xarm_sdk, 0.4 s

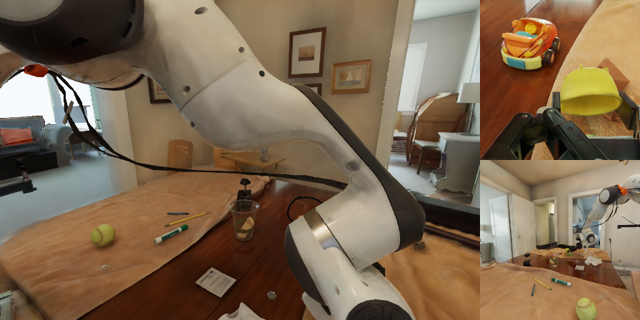R 686 -247 66, 78 46 -43, 52 -86 3, 59. Camera 192 -445 445, 64 72 -27, 75 -66 -1
arm.set_servo_cartesian([686.4, -246.7, 66.0, 176.5, -64.8, 34.4])
arm.set_gripper_position(569)

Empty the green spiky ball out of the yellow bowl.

arm.set_servo_cartesian([694.4, -212.6, 176.3, 166.9, -44.9, 49.0])
arm.set_gripper_position(187)
